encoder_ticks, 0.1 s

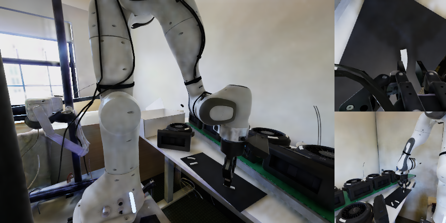R joints -7 -3 -19 -160 -1 157 -139, 344 -166 34, 1 0 -100, -90 -43 -1, 22. Camera -75 -438 381, 48 85 -20, 87 -49 1
1964,2011,1836,229,2034,3839,465,22

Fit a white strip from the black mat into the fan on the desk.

1965,2024,1840,245,2049,3827,446,23
